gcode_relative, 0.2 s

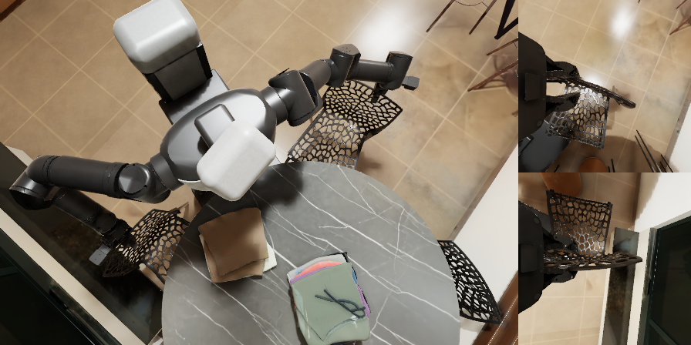R -1 -581 -49, 10 -31 -95, -91 -41 4, 25. L 40 778 -26, 7 11 -99, 64 -77 -4, 29. Camera 240 -35 1203, -15 10 -98, 55 84 0

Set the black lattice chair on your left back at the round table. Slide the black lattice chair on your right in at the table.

T1 G91 G1 X0.0 Y0.0 Z0.0 A0.0 B0.0 C0.0 S0.0
T2 G91 G1 X1.3 Y0.1 Z0.0 A0.1 B0.3 C1.9 S0.0
